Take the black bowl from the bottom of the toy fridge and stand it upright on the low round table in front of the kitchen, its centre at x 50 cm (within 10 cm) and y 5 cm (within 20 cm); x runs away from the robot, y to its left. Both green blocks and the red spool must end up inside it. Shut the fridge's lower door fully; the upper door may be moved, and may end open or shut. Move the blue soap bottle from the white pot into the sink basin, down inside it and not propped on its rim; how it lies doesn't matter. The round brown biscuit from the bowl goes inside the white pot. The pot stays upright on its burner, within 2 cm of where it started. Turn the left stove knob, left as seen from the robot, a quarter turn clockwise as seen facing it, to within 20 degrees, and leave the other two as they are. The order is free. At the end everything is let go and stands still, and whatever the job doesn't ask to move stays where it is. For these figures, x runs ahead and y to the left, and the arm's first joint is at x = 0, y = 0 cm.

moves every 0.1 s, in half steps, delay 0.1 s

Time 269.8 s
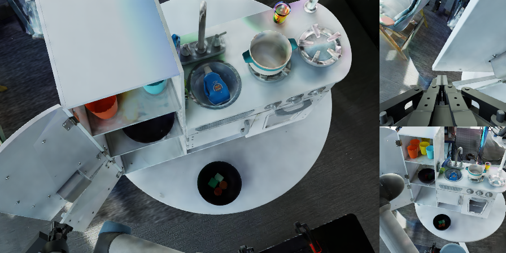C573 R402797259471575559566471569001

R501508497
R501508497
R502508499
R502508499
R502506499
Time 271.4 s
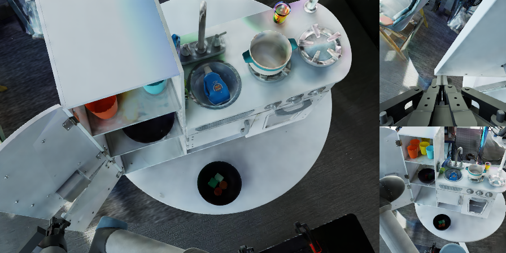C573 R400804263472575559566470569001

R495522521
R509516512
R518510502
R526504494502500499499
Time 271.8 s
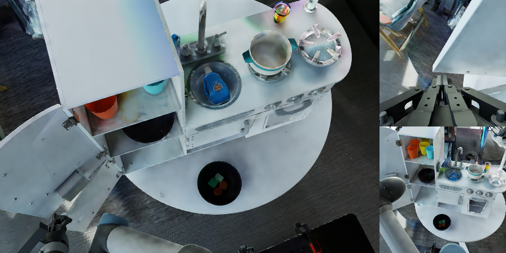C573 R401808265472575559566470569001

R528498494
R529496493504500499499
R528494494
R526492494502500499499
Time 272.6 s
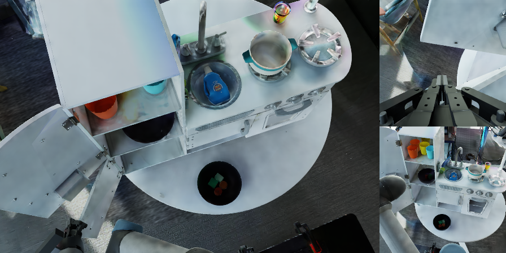C573 R413810262475575561566467568001

R528488496
R529488497504500499499
R527488498504500499499
R528490500
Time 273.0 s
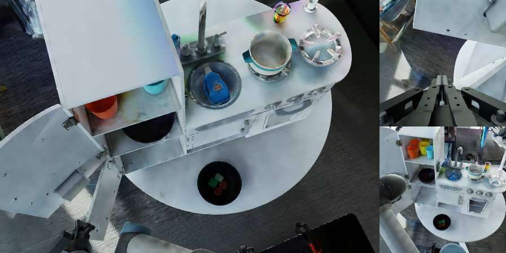C573 R418810261476575562565465567001

R528490500501502497499
R530490499
R528488500503502497499
R529490502
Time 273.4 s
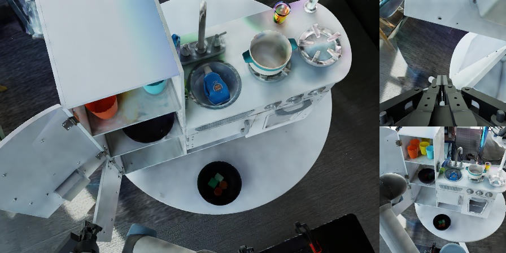C573 R424810260478575563565463566001

R528490506
R530490506502500499499
R528490506504502499499
R528490506
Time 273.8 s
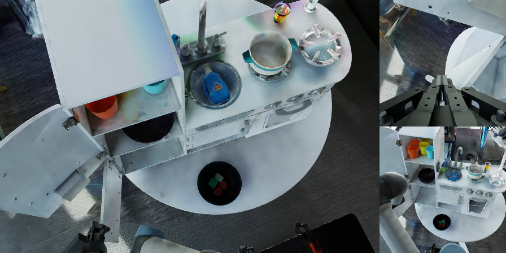C573 R430810260480574564565461565001

R529490508503502497499
R529490508
R529490508
R528490511502500499499
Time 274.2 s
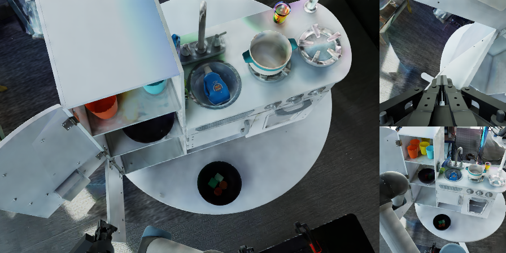C573 R436810261482574565564459564001

R528490513503502497499
R529492514
R528492513501502497499
R527492515501500497499
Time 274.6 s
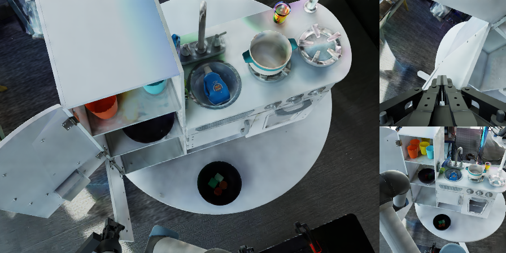C573 R441810263484573566564456563001

R525490516
R529492519503502497499
R529492519
R529492519503502497499
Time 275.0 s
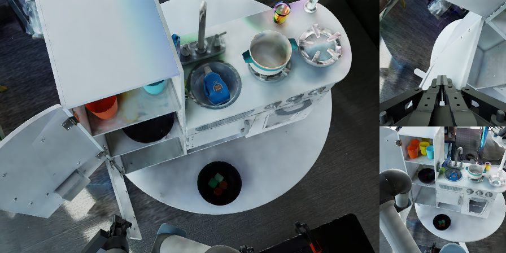C573 R447810265487573567563454562001

R525492516
R524492518503500497499
R525492520
R526492522503502497499
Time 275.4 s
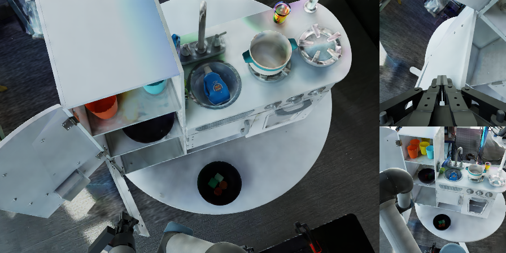C573 R452811268488572568562452562001

R523492521
R522492524501502497499
R523492526501500497499
R523492526503500497499
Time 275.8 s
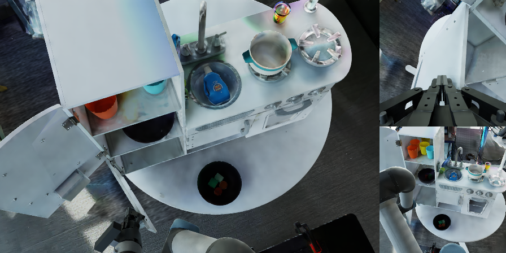C573 R456811272491572569562450561001

R523492526503502497499
R523494526
R520496524501502497499
R518494525501500497499
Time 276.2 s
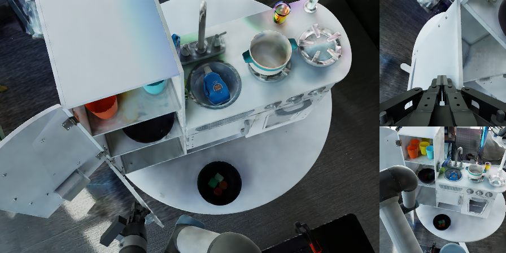C573 R461811276493571570561448560001

R519494527500500496499
R520496531500502496499
R519496531502502495499
R518496530
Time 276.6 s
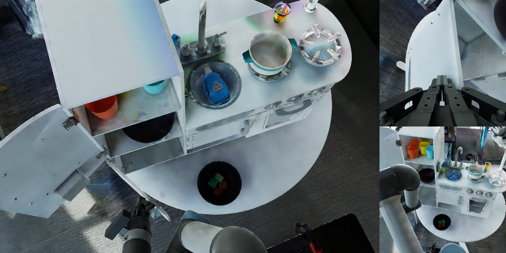C573 R464811280496571570560446559001

R517496528503500497499
R517498528
R515500528500502496499
R514500531
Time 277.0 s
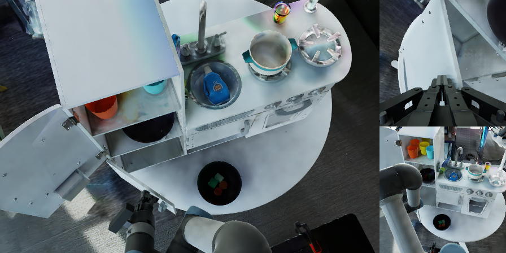C573 R467811285497570571559444558001

R515500533500502494499
R513500534
R512500532502500495499
R510500532502500495499
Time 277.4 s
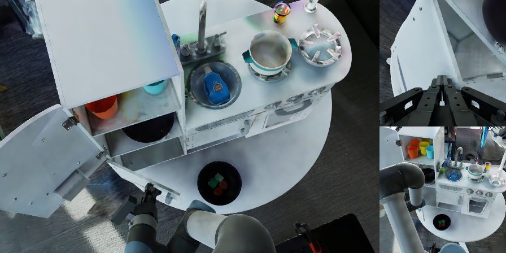C573 R470811290500570571558442557001

R509500533
R507502536500502496499
R507502534
R507500534500502496499
